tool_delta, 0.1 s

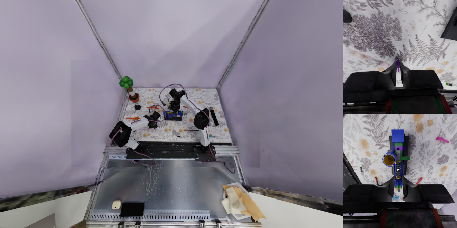R 34 835 518, -34 94 0, 4 1 100, 24. L -174 953 400, -6 93 36, 99 0 17, 9. Camera 972, 0 87 50, 100 0 0

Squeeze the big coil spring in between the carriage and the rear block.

R500500500500500500498 L499499500500500500491
